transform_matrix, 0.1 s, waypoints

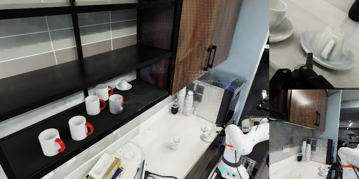R 238 -428 49, 92 32 -21, 38 -84 38, 66. Camera -101 1219 1307, 59 -65 -48, -73 -68 0
matrix: 0.059 0.380 0.923 0.238 0.436 -0.842 0.319 -0.428 0.898 0.384 -0.215 0.049; gripper: 0.066

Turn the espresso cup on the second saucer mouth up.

matrix: 0.086 0.334 0.939 0.244 0.203 -0.928 0.311 -0.428 0.975 0.164 -0.148 0.056; gripper: 0.080
